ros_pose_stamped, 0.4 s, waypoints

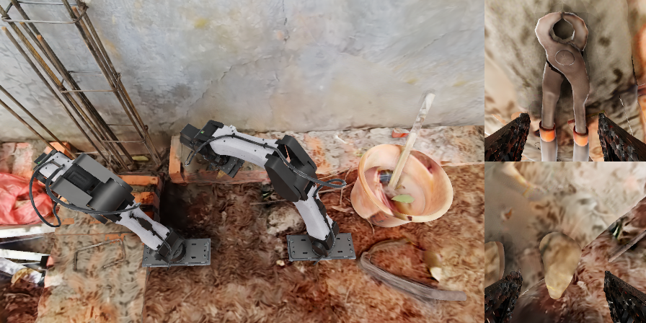R 279 58 69, 27 -24 -93, -64 -77 1, 80. L 168 487 34, -4 -7 -100, 88 -48 0, 65. Camera -177 32 948, 46 -2 -89, -4 -100 0
right_pose: {position: {x: 0.2793, y: 0.0578, z: 0.0685}, orientation: {x: 0.924, y: -0.336, z: 0.168, w: 0.067}}
right_gripper: {position: 0.0802}
left_pose: {position: {x: 0.1679, y: 0.4870, z: 0.0336}, orientation: {x: 0.859, y: 0.510, z: -0.033, w: 0.019}}
left_gripper: {position: 0.0655}

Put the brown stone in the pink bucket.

right_pose: {position: {x: 0.2920, y: 0.0540, z: 0.0206}, orientation: {x: 0.936, y: -0.306, z: 0.163, w: 0.060}}
right_gripper: {position: 0.0794}
left_pose: {position: {x: 0.1687, y: 0.4887, z: 0.0864}, orientation: {x: 0.859, y: 0.511, z: -0.030, w: 0.018}}
left_gripper: {position: 0.0661}
